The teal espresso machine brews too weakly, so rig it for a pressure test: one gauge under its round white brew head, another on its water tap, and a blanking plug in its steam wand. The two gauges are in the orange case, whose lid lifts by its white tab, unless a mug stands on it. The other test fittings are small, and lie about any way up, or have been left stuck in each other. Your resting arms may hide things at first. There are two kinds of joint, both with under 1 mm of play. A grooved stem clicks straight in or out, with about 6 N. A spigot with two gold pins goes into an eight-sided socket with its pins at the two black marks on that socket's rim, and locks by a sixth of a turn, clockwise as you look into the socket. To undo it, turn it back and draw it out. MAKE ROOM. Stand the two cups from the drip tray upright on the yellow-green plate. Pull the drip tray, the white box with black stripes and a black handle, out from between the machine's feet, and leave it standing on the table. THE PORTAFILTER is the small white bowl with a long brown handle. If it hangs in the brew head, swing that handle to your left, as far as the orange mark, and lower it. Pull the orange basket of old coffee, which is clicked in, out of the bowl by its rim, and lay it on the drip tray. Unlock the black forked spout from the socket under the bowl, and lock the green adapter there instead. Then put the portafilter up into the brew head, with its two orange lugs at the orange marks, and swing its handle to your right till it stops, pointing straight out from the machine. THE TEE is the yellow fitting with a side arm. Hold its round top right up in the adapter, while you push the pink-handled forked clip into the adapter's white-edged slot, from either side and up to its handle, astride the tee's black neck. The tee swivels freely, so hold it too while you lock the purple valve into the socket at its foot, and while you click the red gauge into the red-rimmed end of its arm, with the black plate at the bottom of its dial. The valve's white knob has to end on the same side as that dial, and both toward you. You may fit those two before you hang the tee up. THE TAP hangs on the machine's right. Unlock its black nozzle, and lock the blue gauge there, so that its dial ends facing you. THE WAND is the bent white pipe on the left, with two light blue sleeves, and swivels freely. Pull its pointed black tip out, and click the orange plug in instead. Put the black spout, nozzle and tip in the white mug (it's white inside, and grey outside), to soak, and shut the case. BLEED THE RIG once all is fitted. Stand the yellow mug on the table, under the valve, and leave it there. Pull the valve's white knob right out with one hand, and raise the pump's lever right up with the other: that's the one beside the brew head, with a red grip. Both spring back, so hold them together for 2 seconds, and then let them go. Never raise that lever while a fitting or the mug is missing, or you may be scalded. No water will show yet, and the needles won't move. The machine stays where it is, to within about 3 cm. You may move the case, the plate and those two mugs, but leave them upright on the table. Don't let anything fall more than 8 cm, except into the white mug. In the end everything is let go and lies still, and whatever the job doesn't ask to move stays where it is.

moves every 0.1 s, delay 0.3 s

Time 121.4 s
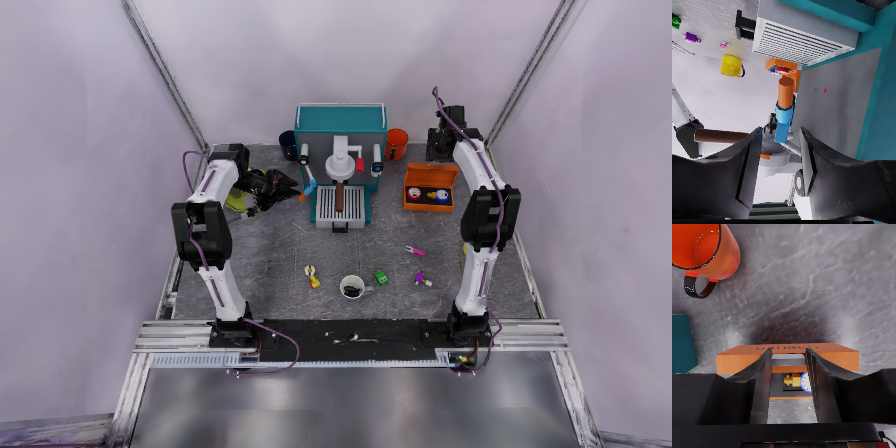C560 R579704430506577563600500490036 L464695392574567506477517596038

R500503498
R500503497
R500503497
R500503497
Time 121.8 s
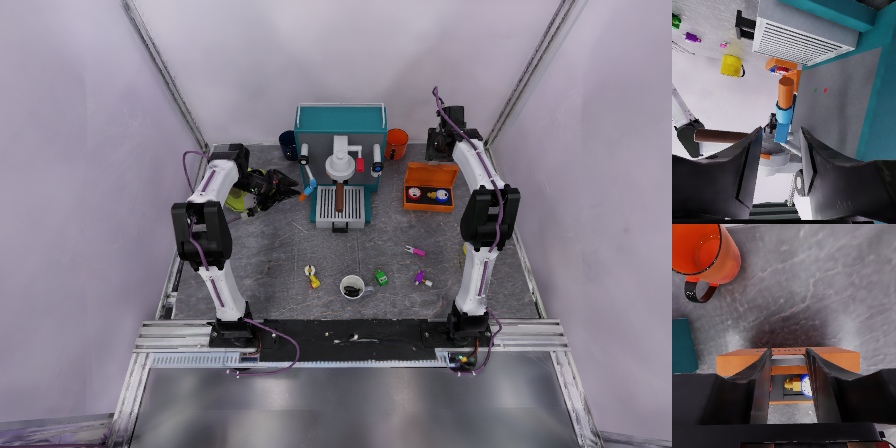C560 R579705431506577564600500490036 L464695392574567506477517596038

R500503497
R500503497
R500503497
R500502498
R500503497
R500503497
R500503498
R500502497
R500502496
R500502497
R500502497
R500502497499500499520
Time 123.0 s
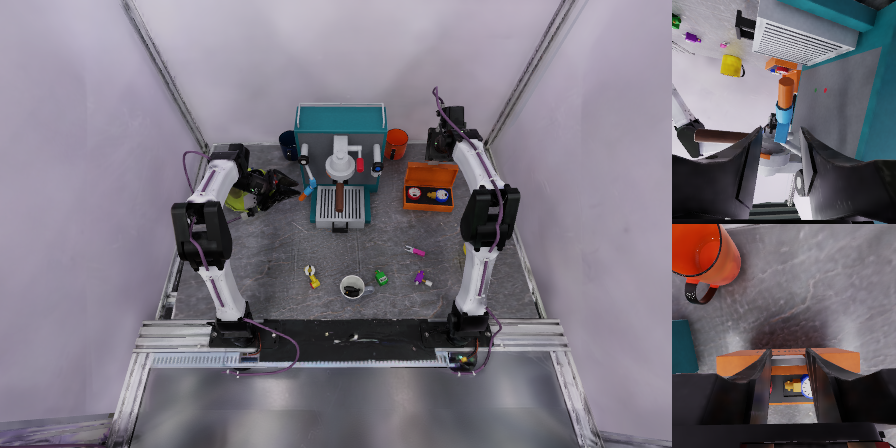C560 R579705431506576564600500490036 L464695392574567506477517596038

R500502497499500499520
R500501497499500500516
R500495501
R500495501
R500495500
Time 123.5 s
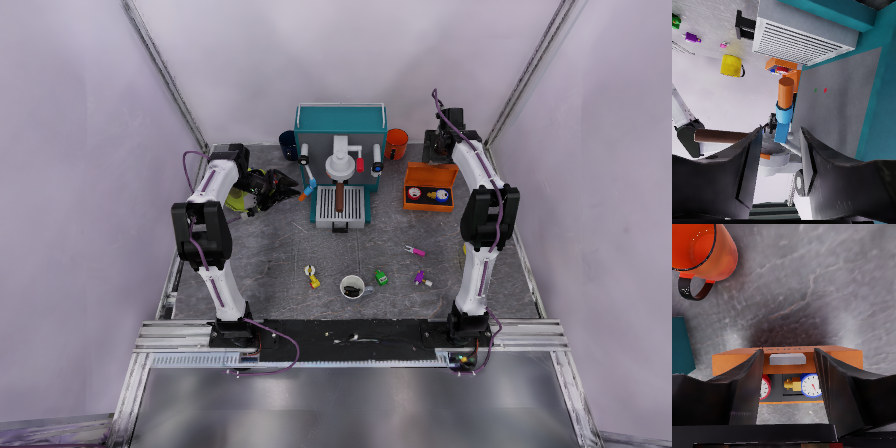C560 R580707430506578563599500490055 L464695392574567506477517596038

R500495500
R500495500
R500495500
R500495500
R500495500
R500495500
R500495500
R500495501
R500496501
R500496502
R500496503
R500496503
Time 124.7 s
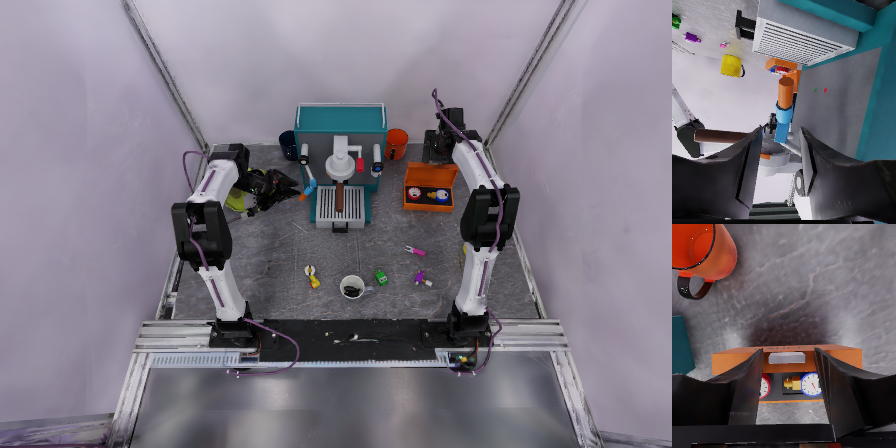C560 R580707430507578562599500490055 L464695392574567506477517596038

R500496503
R500496503
R500496503
R500497502
R500497502
R500498502
R500498502
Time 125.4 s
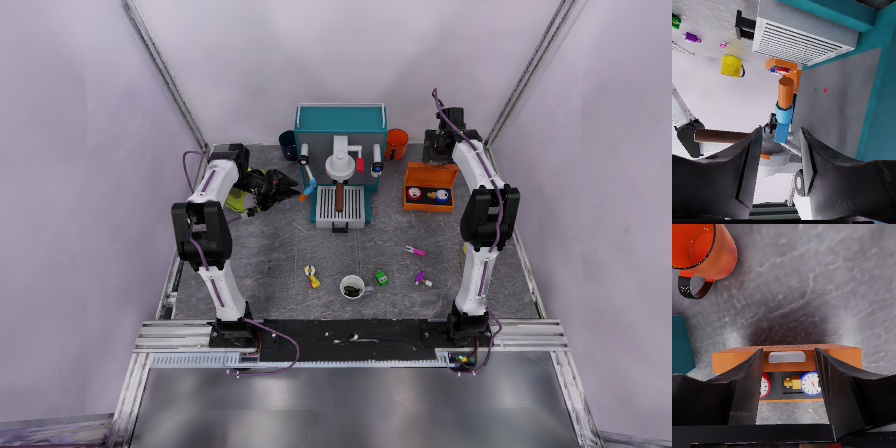C560 R580706430507578562599500490055 L464695392574567506477517596038

R500498502
R500498502
R500498502
R500498501
R500498501
R500498501
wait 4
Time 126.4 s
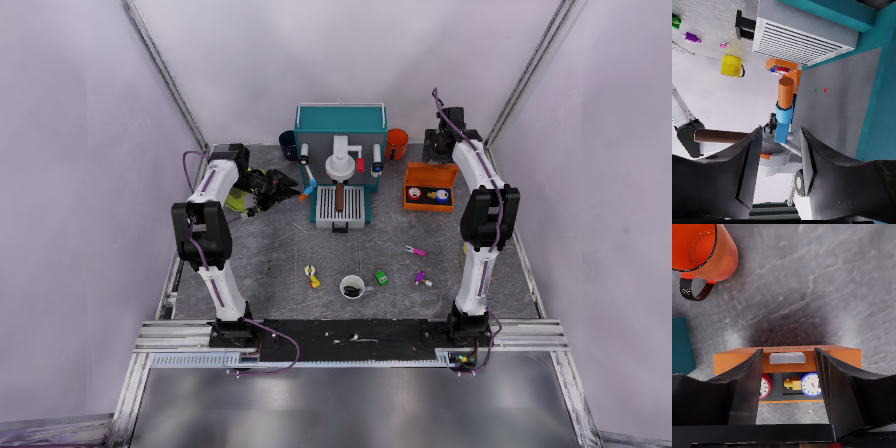C560 R580706430507578563599500490055 L464695392574567506477517596038

R500489494
R499479489
R493469479
R487464469499499499500
R478469461498498499500
R470481456495497499500
R468498452492497498500
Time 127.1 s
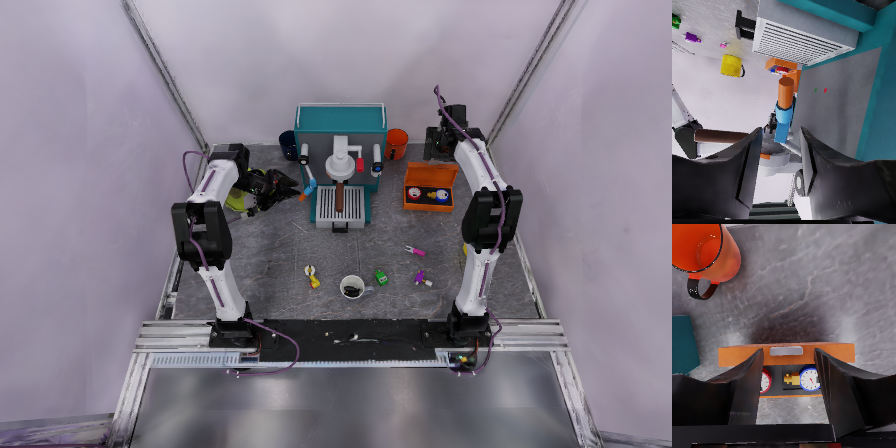C560 R579698428506576565599500490055 L464695392574567506477517596038

R477512462490499498500
R480518462489500498500
R480517462490500497500
R476514456490499497500
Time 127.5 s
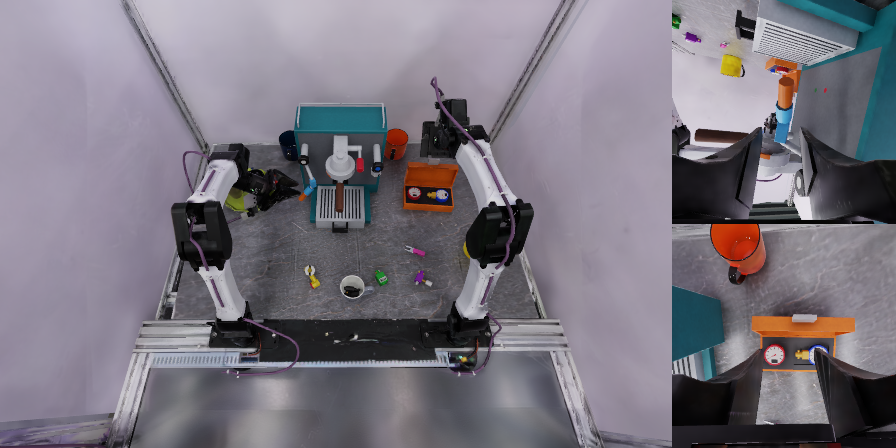C560 R571687419503573569600501495055 L464695392574567506477517596038

R480510463492499497500
R480508463493499498500
R481512463493499497500
R477517457491499497500
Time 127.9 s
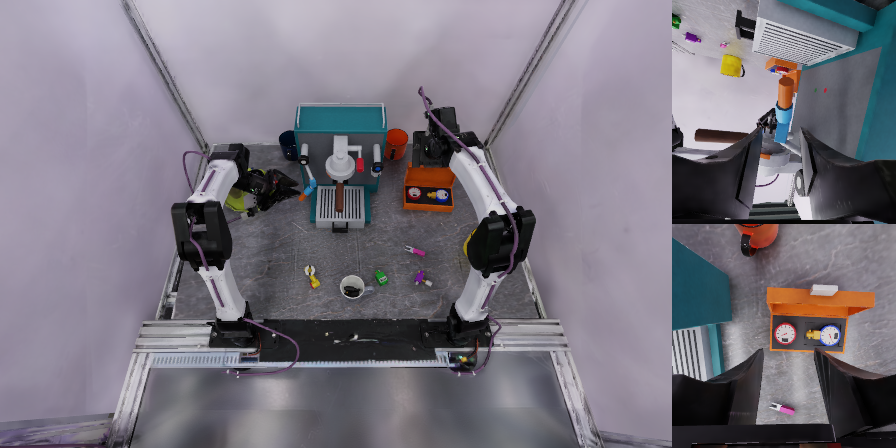C560 R563687410501576565600499499055 L464695392574567506477517596038

R480517464491499497500
R480516464492499497500
R482516463492499496500
R478519457491498496500
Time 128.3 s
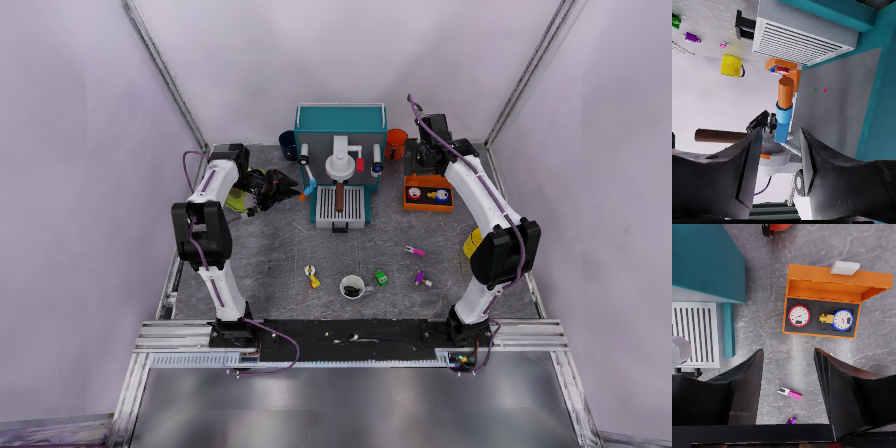C560 R555685401499576565600499503055 L464695392574567506477517596038

R482517464491499496500
R483517465491499496500
R483519464491500496500
R479521458490498495500
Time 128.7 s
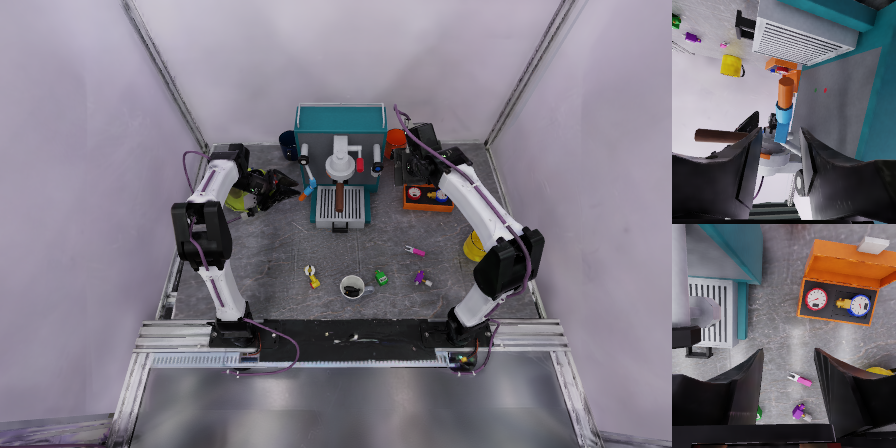C560 R547684392495577564600499508055 L464695392574567506477517596038

R484520464491499495500
R484519465492499495500
R485520465492500494500
R479522460491498494500
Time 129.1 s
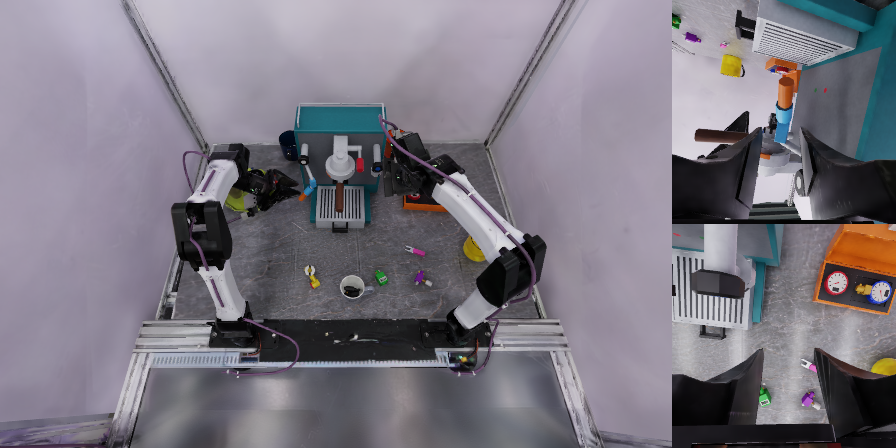C560 R538684383492578562599500513055 L464695392574567506477517596038

R484521466492499494500
R486521467492499494500
R486522467492499493500
R480523463492498493500
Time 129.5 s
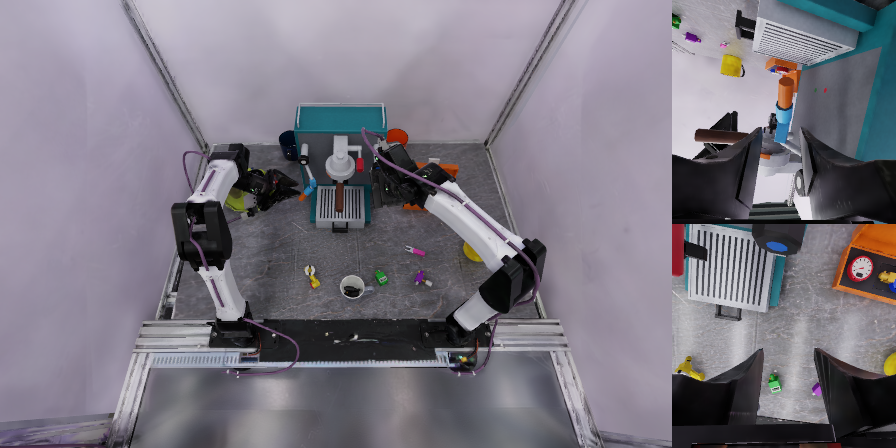C560 R530684374488579560598501518055 L464695392574567506477517596038

R485522468493499493500
R485524470493499493500
R485526472493499492500
R479528468493498492500
